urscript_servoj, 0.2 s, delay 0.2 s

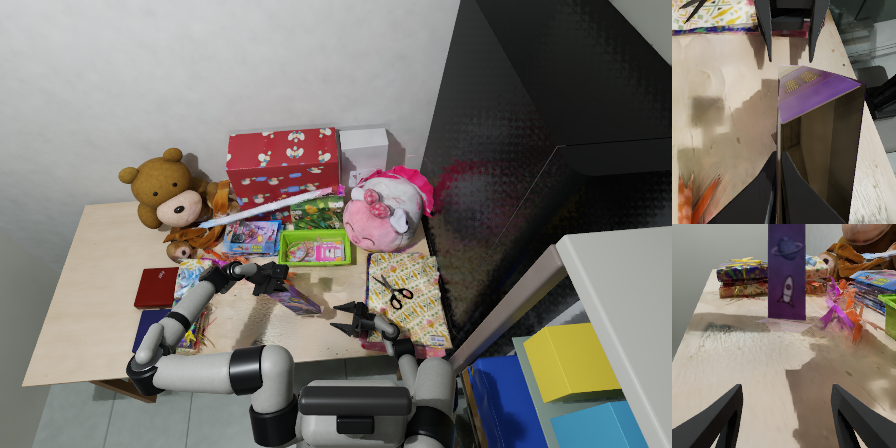R joints 30 18 -10 -114 -1 -10 -68, 341 47 73, 18 98 -4, 98 -18 0, 54. L joints -36 79 -45 -109 27 -9 -69, 383 198 196, -13 -68 -73, -98 18 0, 2. Camera -100 12 1296, 55 2 -83, 0 -100 -3
servoj([0.5281, 0.3119, -0.1830, -1.9970, -0.0143, -0.1715, -1.1952]) # right
rq_move(101) # right
servoj([-0.6282, 1.3795, -0.7811, -1.8966, 0.4733, -0.1606, -1.2084]) # left
rq_move(250) # left

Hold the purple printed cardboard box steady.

servoj([0.5289, 0.3119, -0.1829, -1.9970, -0.0145, -0.1715, -1.1955]) # right
rq_move(100) # right
servoj([-0.7310, 1.3293, -0.8959, -2.1312, 0.1867, 0.2382, -1.0948]) # left
rq_move(254) # left
